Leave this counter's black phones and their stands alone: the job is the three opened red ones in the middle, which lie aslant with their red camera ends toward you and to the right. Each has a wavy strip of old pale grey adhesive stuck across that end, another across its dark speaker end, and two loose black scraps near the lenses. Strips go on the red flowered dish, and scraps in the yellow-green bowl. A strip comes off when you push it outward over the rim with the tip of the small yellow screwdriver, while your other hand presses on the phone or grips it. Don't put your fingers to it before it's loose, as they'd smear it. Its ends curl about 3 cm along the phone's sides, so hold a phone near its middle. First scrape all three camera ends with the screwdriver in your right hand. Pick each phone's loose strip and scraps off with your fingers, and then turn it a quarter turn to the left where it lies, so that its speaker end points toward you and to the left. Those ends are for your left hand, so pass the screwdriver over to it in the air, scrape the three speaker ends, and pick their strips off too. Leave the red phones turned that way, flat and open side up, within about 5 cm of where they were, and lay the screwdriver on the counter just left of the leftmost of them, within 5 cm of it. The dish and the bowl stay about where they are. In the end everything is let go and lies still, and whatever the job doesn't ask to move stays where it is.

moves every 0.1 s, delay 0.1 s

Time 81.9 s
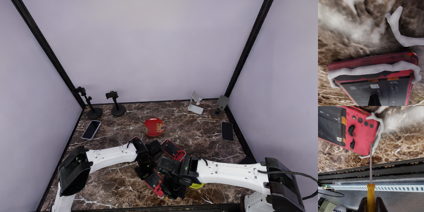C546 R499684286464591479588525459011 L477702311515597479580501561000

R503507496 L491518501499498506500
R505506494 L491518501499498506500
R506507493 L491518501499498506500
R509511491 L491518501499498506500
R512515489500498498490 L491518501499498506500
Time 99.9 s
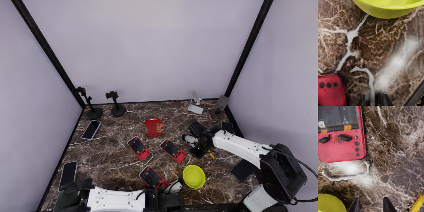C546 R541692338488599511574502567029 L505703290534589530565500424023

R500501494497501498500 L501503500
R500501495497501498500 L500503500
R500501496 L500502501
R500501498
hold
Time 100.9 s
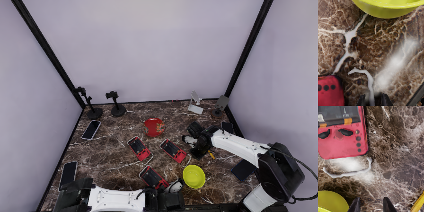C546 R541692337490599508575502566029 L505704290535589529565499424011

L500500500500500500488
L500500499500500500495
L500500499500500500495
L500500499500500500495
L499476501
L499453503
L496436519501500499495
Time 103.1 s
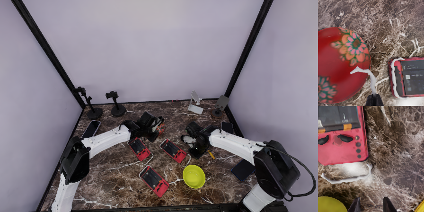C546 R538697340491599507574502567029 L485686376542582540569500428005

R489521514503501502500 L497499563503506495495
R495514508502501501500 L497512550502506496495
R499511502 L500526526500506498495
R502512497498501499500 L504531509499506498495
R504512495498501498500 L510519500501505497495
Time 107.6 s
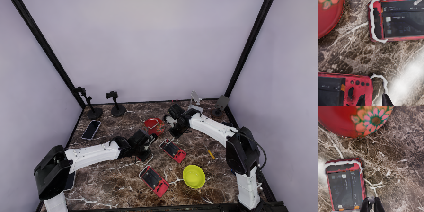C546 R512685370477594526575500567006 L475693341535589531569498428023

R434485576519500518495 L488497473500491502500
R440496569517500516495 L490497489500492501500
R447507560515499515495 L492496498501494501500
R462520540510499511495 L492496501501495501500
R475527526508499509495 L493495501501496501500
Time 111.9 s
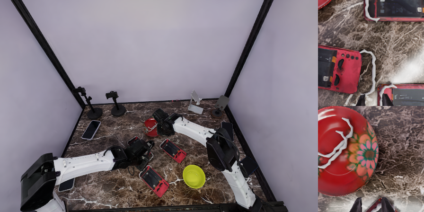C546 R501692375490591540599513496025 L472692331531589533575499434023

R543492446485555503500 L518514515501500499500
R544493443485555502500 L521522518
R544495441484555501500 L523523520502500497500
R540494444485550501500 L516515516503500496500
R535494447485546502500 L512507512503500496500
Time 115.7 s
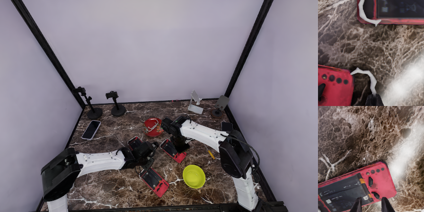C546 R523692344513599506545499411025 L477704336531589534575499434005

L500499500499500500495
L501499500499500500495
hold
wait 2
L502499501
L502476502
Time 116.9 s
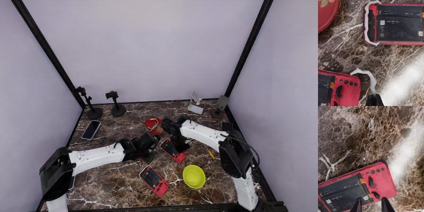C546 R523692344513599506545499411025 L481686345533587536576498435005

R500507503501499501500 L508488566504502498495
R499515507502498501500 L510509566502503500495
R501519505 L513515565501504500495
R504521502500498500500 L517508565503504499495
R506518500499499499500 L517511555504504497495
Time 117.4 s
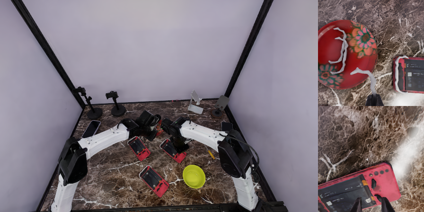C546 R522696345512599507546501411025 L484684374535584541577499436005

R505514500 L514520544504504498495
R504514500 L507534523501504499495
R503515500 L506539512501503500495
R504514498 L506529504501503499495
R505513497498499498500 L507518502503502497495
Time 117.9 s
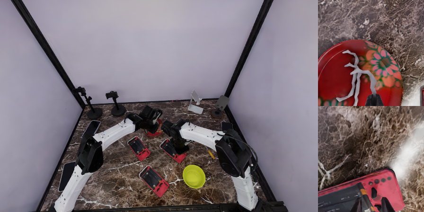C546 R523700345512599507546501411025 L485695386536584541576499436005

R505510497 L507511502502502497495
R505509498 L506508501502502498495
R505507498 L505504501502502498495
R505505498 L505503502502501498495
R505504498 L505503501
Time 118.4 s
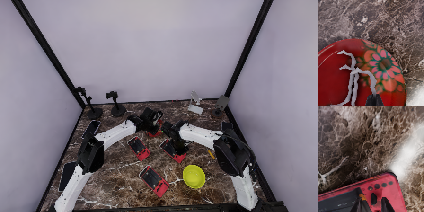C546 R523701345513599506546500411025 L486696386537583542576499435005

R505504497 L504504501
R504504498 L503505500
R503503499 L502505499
L501504498
L501502499
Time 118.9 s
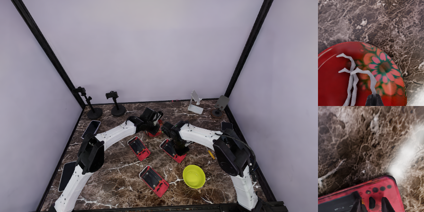C546 R524702345513599506547499411025 L487697387538582543576499435005

hold
hold
L500501498
L500501498
L500501498
hold
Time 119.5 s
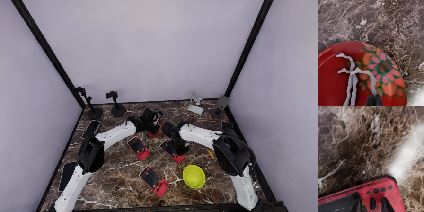C546 R524702345513599506547499412025 L487697387538582543576499435005

hold
hold
R500500500500500500476 L500500499500500500520
R500500500500500500476 L500500499500500500520
R500500500500500500487 L500500500500500500517
R500499500500500500495
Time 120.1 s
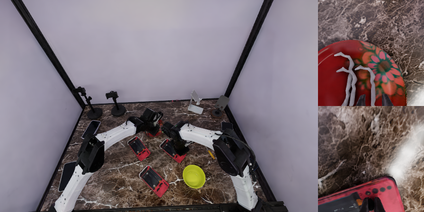C546 R524702345513599506547499412007 L487698386538582542576499434023

R500499500500501500495 L501497501
R500499500500500500495 L501498501
L500498501
L501498501
L496475497
L492453494499499501500
R500476499 L473451479497498502500
R501453498 L457447466496496502500
R504435486500497502495 L440451454495494503500
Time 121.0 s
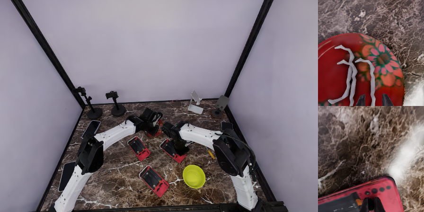C546 R524701345514599505547498412007 L483696382535585539575499434023

R508424473500494504495 L433457452495492503500
R518435448498488505495 L431468453494490503500
R522449430496484506495 L427480453493489504500
R524473415493480506495 L426485452492488505500
R521487413492478507495 L427485450492488506500
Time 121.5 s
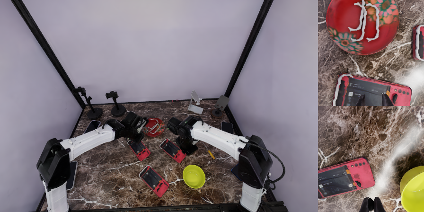C546 R530681333509599506554500416007 L461685361529590533578498438023

R515503428494480508495 L427484449492488506500
R509514444496484509495 L426484447491489506500
R500525469498489508495 L424487446490489507500
R492532487500493507495 L423490444489489508500
R487535499501496507495 L424492441488489508500
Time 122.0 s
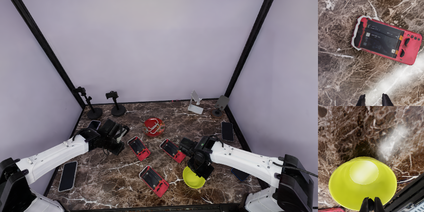C546 R541685309507600498569494427007 L436679342521594528584497447023

R486537502502497506495 L424494438487490508500
R486530502502498505495 L430496441488491508500
R487521503502498505495 L437497443488493508500
R487509503502498506495 L452500453489496507500
R489503502502498505495 L462502461489498506500
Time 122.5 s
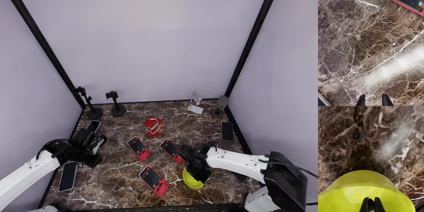C546 R540697309505600499569496428007 L412674323513597523591498458023

R491501499501498504495 L476504473491499505500
R493501498500498503495 L485505480492500504500
R494500497500498502495 L491505485494500503500
R495500497 L492504487495500502500
R495500497 L493504489495499502500
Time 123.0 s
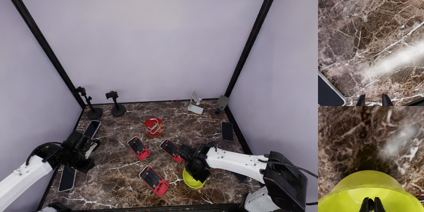C546 R538698310503600500570498428007 L406674318509598518591499459023

R497500497 L493504489495499502500
R498500498 L494503490496500501500
L496502493
L497500496
hold
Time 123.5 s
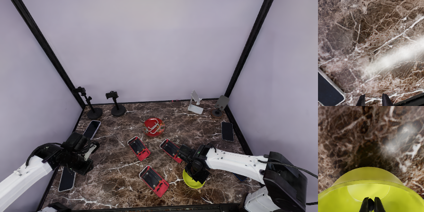C546 R537698309502600500571499429007 L405675315508599515591498459023

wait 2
L501499502
L501499502
L501499502
hold
R500499500500500501519
R500499500500500501519
R500499501500500500517
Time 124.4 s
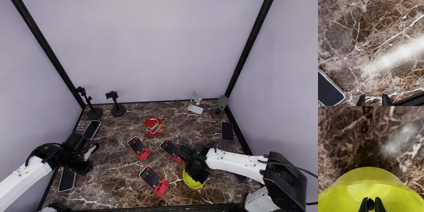C546 R537698309502600500571499429016 L405675315508599514591498459023

hold
hold
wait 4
R500477501
R499455501
R492442513502498500500
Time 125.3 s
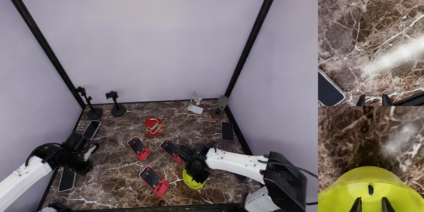C546 R537696309501600500571499430025 L405675315508599514591498459023

R488439523502496498500
R484463537502492494500
R481487549502490489500
R480508558502488486500
R478514564504487486500
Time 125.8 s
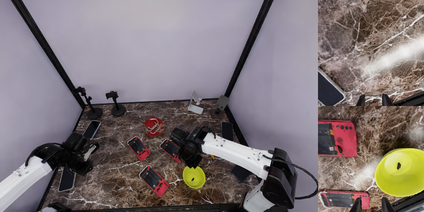C546 R523679325499600505577504436025 L405675315508599514591498459023

R484524552505489489500
R492534538505491491500
R501535522503494493500
R501530518503496495500
R502521515503498496500
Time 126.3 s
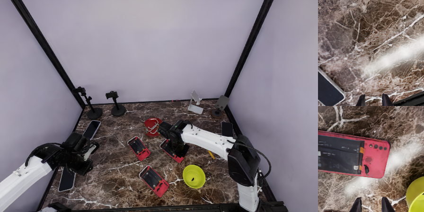C546 R517688337506600508584500446025 L405675315508599514591498459023

R504514511503500497500
R506510508503500497500
R507509507502501497500
R507508506502501497500
R506506506502501497500
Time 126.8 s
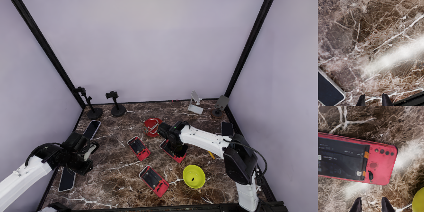C546 R516690338505599509585500447025 L405675315508599514591498459023

R506506505501501497500
R505505503
R503505502
R501503500
hold
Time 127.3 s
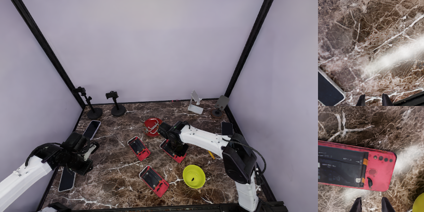C546 R518692340508599511584499446025 L405675315508599514591498459023

hold
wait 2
R497506502501493501500
R494512505502485501500
R495516505501485501500
R496515505501488501500
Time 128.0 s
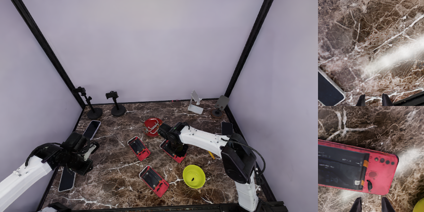C546 R518694340508599511587499451025 L405675315508599514591498459023

R496513504501493501500
R497513503501496501500
R498512502
R498512502
R499510501
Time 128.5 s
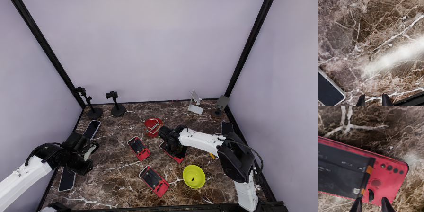C546 R518699340507599512591499459025 L405675315508599514591498459023

R499508501500500501500
R499506501
R499504502
R499503501
R500502501
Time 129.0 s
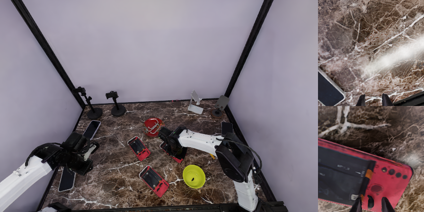C546 R518702340507599512591499459025 L405675315508599514591498459023

hold
hold
hold
hold
hold
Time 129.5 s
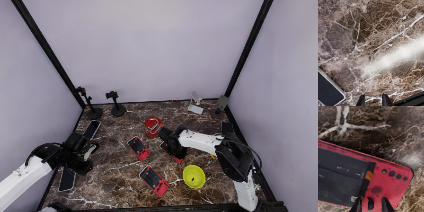C546 R518702341507599512591499459025 L405675315508599514591498459023

hold
hold
R499501499500500500476
R499501499500500500476
R499501499499500500487
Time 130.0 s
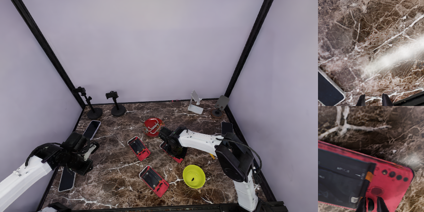C546 R518702341506599512591499459010 L405675315508599514591498459023

R499501499499500500495
R499501499500500500495
R499500499500500500495
R500478499
R500455498
R506436488
R512424478
R527433455
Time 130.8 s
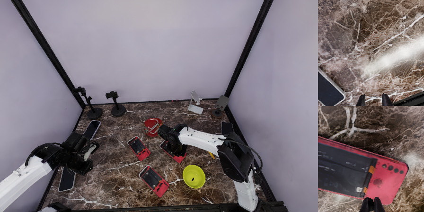C546 R518695341507599512591499459006 L405675315508599514591498459023

R535445440
R540467427
R543483423
R535501439
R527514453500503500495
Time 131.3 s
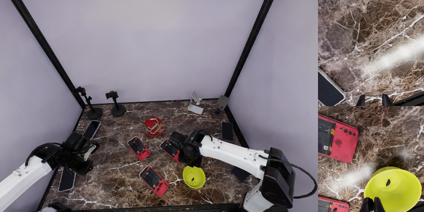C546 R532681319506599512592499461006 L405675315508599514591498459023

R514524475501504501495
R504532490502504502495
R494533500503503504495
R490534504504502505495
R490527504504502504495
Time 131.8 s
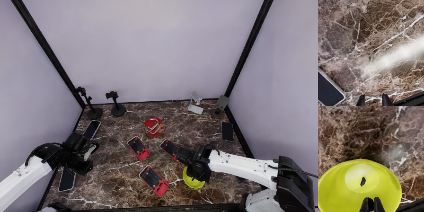C546 R540692309510599509591495459006 L405675315508599514591498459023

R491519504503501504495
R491507504503501504495
R492501503503501504495
R495499501502501502495
R497499499
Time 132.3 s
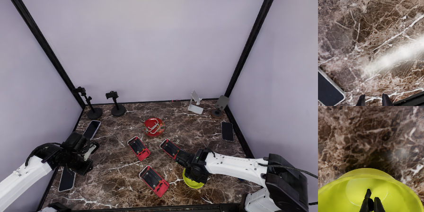C546 R538698310507599511591498459006 L405675315508599514591498459023

R498499499
R498499499
R498499499
hold
hold
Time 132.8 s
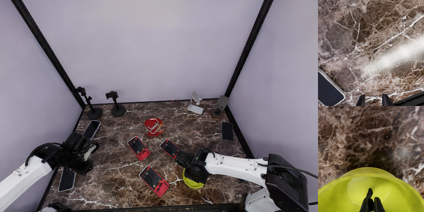C546 R537698310507599511591498458006 L405675315508599514591498459023

hold
hold
hold
R500499501501500500520
R500499501501500500520
R501499501501500500517
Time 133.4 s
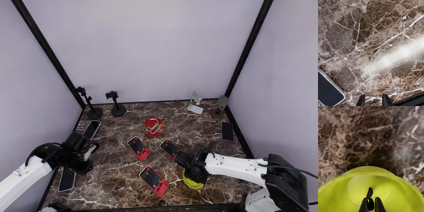C546 R537698310507599511591499458016 L405675315508599514591498459023

hold
hold
hold
hold
hold
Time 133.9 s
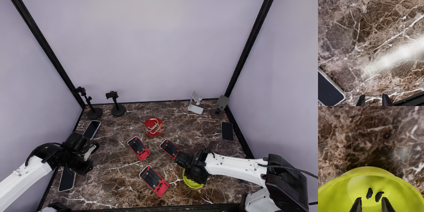C546 R538698310507599512591498458025 L405675315508599514591498459023

R500475500
R500451500
R493438511499491501500
R489435520497482500500
R488461529494470496500
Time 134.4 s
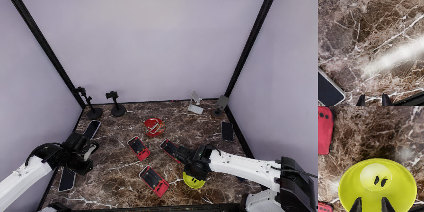C546 R534685313502599516592505460025 L405675315508599514591498459023

R488485534491462493500
R485503537489454491500
R479507540489450493500
R473502544490447497500
R471500546490445499500
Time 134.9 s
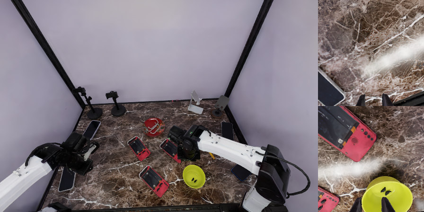C546 R526679329503599511600497501025 L405675315508599514591498459023

R471503547490444499500
R472507546489443498500
R479523535489451498500
R485538523490460498500
R494540509490471498500
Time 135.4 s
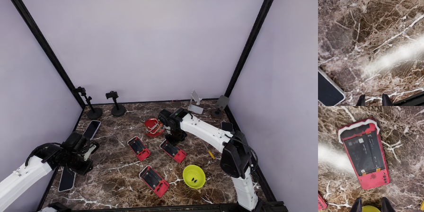C546 R513683350501600505580496560025 L405675315508599514591498459023

R494532507493479501500
R493518507495487503500
R493509507497492504500
R494505506498495504500
R494504505498497504500
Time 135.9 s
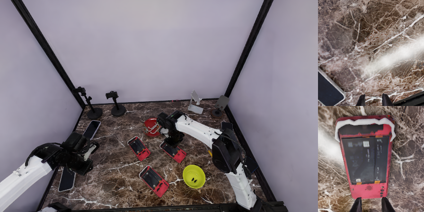C546 R513690350504600500569497572025 L405675315508599514591498459023

R494504504498498504500
R495504504498499504500
R496504504498499503500
R497503503498500503500
R498501501
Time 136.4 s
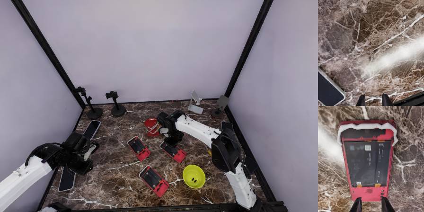C546 R512691351502600499568500573025 L405675315508599514591498459023

hold
hold
hold
hold
hold
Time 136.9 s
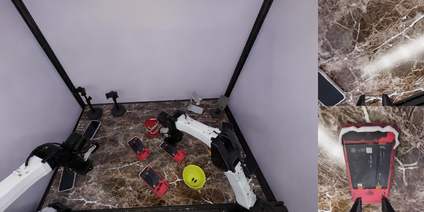C546 R512692352500600497568502573025 L405675315508599514591498459023

R496510503502499500540
R493520506503499501540
R493529505502499501540
R497537502500499499532
R501534498499500498525
